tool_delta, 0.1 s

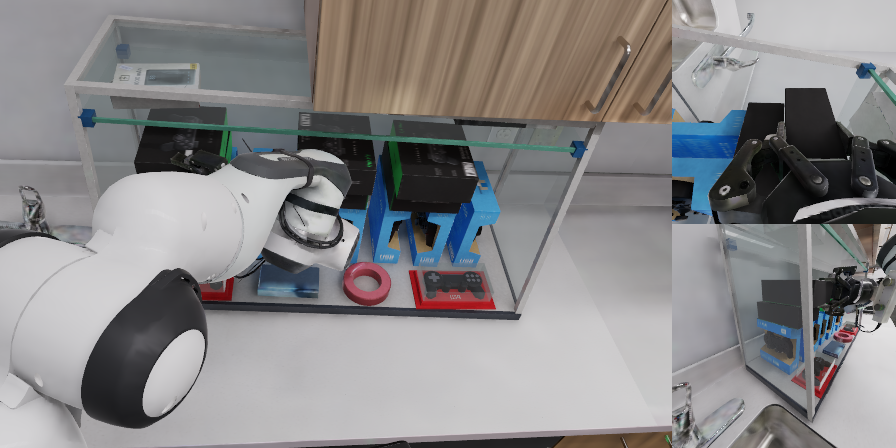R -218 624 715, -89 0 45, -1 -100 -3, 60. Camera 923, 7 71 70, 100 -10 0

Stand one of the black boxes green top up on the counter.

R509508491498502496460
